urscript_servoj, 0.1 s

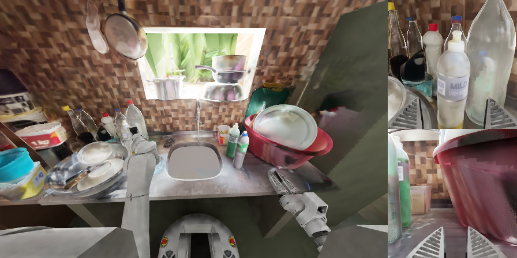R joints -126 -43 2 -101 37 46 -6, 261 -398 176, 100 4 0, 4 -100 0, 29. L joints 75 -9 1 -134 -3 50 45, 437 416 296, 71 65 -27, 67 -74 0, 87. Base. Camera -118 27 679, 86 0 -50, 0 -100 0
servoj([-2.1938, -0.7510, 0.0333, -1.7547, 0.6447, 0.8110, -0.1044]) # right
rq_move(194) # right
servoj([1.3043, -0.1572, 0.0223, -2.3301, -0.0440, 0.8800, 0.7933]) # left
rq_move(69) # left
set_base([0.000, 0.000, 0.0000])

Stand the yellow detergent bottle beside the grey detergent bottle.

rq_move(191) # right
servoj([1.2943, -0.1551, 0.0068, -2.3157, -0.0446, 0.8783, 0.7824]) # left
rq_move(66) # left
set_base([0.000, 0.000, -0.0006])
